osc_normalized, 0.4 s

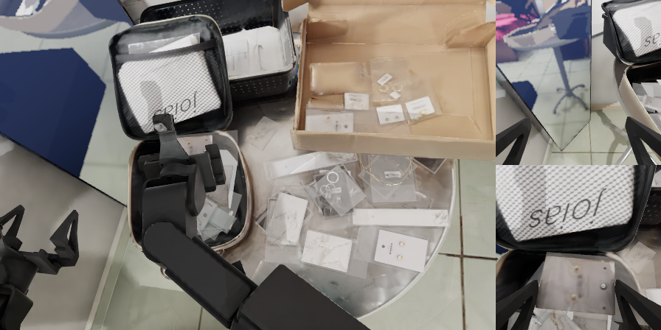R 578 12 107, 67 18 -72, 26 -97 0, 82. L 443 239 117, 93 3 -38, 3 -100 -1, 99. Camera 378 -206 750, 28 16 -95, 14 -98 -13

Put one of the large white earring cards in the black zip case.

[-0.020, 0.032, -0.231, 0.000, 0.002, 0.000, -0.52, 0.000, 0.000, 0.000, 0.000, 0.000, 0.000, -0.99]
